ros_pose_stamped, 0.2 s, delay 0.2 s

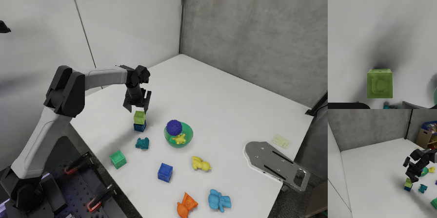R 508 97 149, 27 20 -94, 59 -81 0, 74. Camera 168 -418 741, 52 50 -69, 70 -71 1
pose: {position: {x: 0.5076, y: 0.0965, z: 0.1494}, orientation: {x: -0.936, y: -0.308, z: -0.162, w: 0.051}}
gripper: {position: 0.0740}

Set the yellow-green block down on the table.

pose: {position: {x: 0.5137, y: 0.1012, z: 0.1310}, orientation: {x: -0.938, y: -0.304, z: -0.161, w: 0.053}}
